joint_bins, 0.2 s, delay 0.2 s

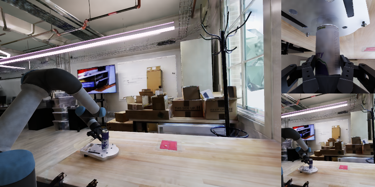R joints -170 -50 89 -85 -138 -41, 541 44 118, -32 -82 -48, 94 -34 -4, 50. Camera -210 -500 473, 95 30 -4, 30 -95 -6

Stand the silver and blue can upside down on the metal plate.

128 129 128 127 128 128 28
